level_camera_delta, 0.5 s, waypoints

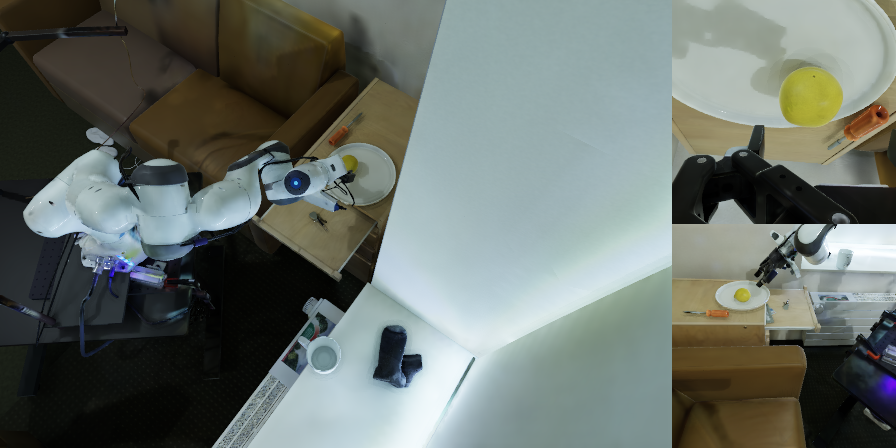R 2 1214 836, 33 71 63, -88 0 47, 88. Camera 1354, -1 89 46, 100 1 0

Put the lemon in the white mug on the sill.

R524551543500501500501
